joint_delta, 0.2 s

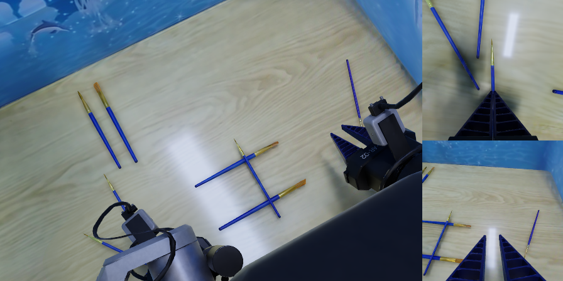R joints 43 -31 3 -138 -19 29 -84, 267 -279 111, 81 12 -57, 14 -99 -1, 23. L joints -47 32 -78 -117 33 92 -17, 213 59 13, 18 4 -98, 22 -98 0, 3. Camera 149 30 874, 26 -14 -95, -48 -88 0

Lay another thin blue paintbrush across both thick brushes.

R500500500500500500500499 L497503504487508512497497
